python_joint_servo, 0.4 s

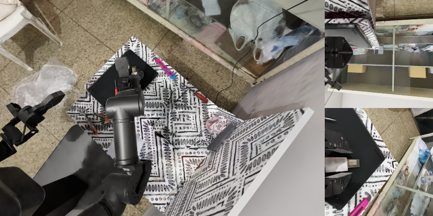R joints -37 -17 43 -81 -33 54 3, 586 1 56, 50 42 -76, 64 -77 0, 47. L joints 30 49 -51 -127 116 -54 -27, 296 192 124, 97 -18 -17, 17 -2 99, 0. Camera 388 -315 861, 15 11 -98, 55 -83 0
right.servo_j([-0.641, -0.294, 0.750, -1.421, -0.577, 0.936, 0.048])
right.gripper.move(0.047)
left.servo_j([0.530, 0.864, -0.889, -2.219, 2.033, -0.951, -0.472])
left.gripper.move(0.000)

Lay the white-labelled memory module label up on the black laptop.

right.servo_j([-0.583, -0.403, 0.617, -1.761, -0.715, 1.179, -0.052])
right.gripper.move(0.048)
